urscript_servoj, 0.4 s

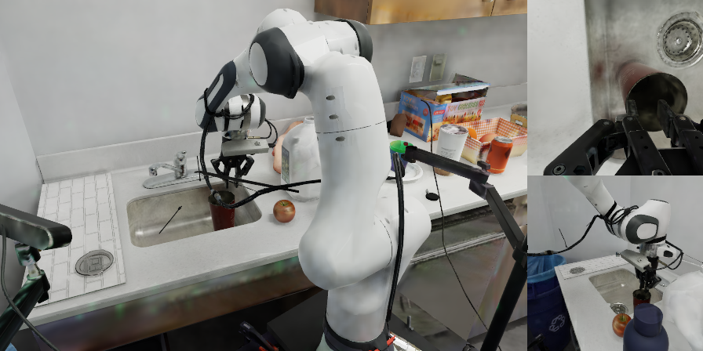R joints -3 20 -7 -115 11 135 -2, 601 -85 45, 4 10 -99, 26 96 10, 27. Camera -328 443 675, 71 -50 -49, -58 -82 -1
servoj([-0.0501, 0.3406, -0.1271, -2.0071, 0.1876, 2.3572, -0.0287])
rq_move(175)

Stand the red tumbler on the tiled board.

servoj([-0.0212, 0.3473, -0.1541, -2.0361, 0.2079, 2.4023, 0.1898])
rq_move(176)
